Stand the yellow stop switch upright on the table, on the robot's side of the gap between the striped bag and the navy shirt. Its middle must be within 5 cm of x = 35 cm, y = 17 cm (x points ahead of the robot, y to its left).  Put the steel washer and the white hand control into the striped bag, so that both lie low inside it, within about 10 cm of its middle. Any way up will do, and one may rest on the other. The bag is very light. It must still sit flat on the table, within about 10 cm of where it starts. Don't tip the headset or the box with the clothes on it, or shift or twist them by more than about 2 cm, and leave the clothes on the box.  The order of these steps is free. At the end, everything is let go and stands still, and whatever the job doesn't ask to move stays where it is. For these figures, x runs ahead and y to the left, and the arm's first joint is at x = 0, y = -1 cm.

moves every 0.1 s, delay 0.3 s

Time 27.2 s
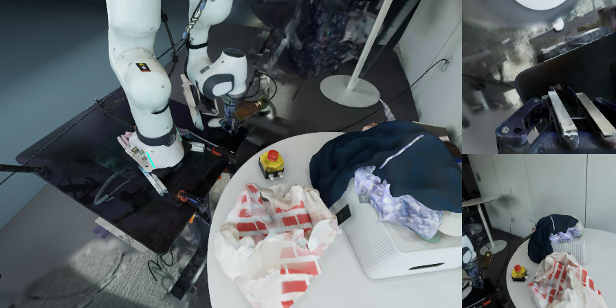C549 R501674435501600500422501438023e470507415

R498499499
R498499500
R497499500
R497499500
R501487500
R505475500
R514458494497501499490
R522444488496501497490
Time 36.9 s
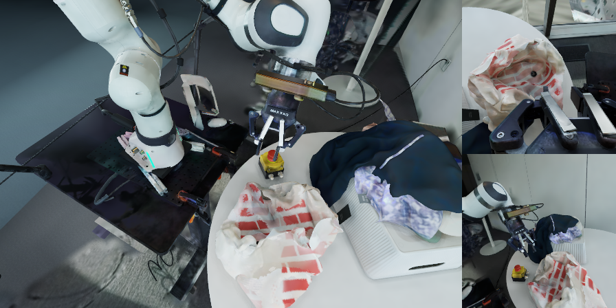C549 R518608348473580446409496541045e431498390

R490501510502503505500
R490502510502502505500
R490501511502502504500
R493500509502501503500
R496499507
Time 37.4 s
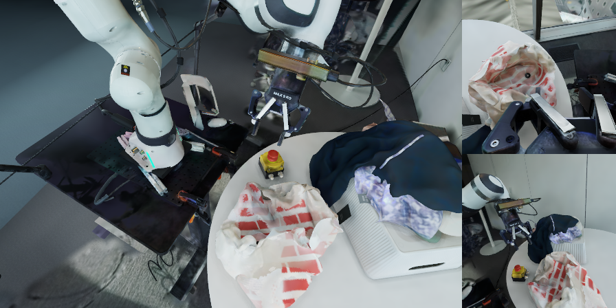C549 R518602352467578447413497549064e432498390

R498499504
hold
hold
hold
hold
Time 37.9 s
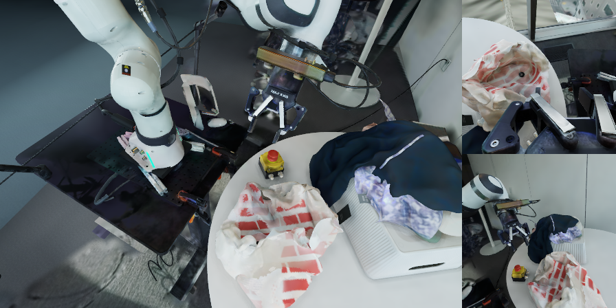C549 R516603355463578449414493551064e433498391

R501501500500501500500e503500501
R503504505498502500500e509499503
R507509512497505500500e520499507
R512517521494508499500e533499511
R516526530492511499500e547501515
R518536538490514500500e560504518
R518546546490516500500e570508519
R516556554490518501500e578514518
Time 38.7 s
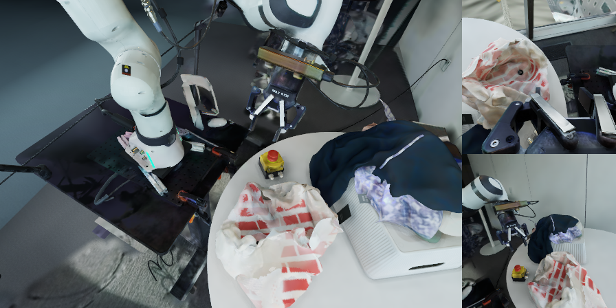C549 R517605360462577449416495555064e437498392

R511565563491519501500e583520515
R505572571492520502500e585527512
R497575579493521502500e585534508
R489576585495522503500e583540504
R482572591496523504500e579545499
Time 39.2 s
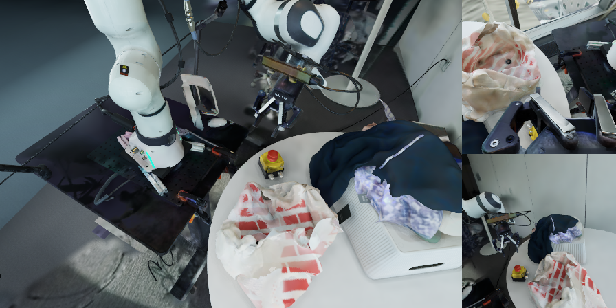C549 R521622381453572449428502570064e458501398

R476565594498524505500e573549495
R472556595499524506500e567551492
R470545593499524507500e559551489
R470533588500523508500e551549487
R473523581500522508500e543546486
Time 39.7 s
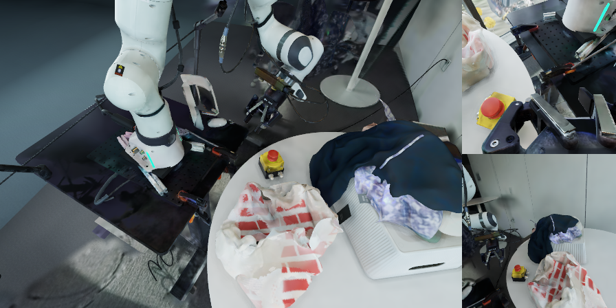C549 R513647415438567459448504585064e485513401

R477514569500519508500e535540485
R483507554500516507500e526533486
R490502537500512505500e518523487
R496500520500508503500e511514489
R499498509500505502500
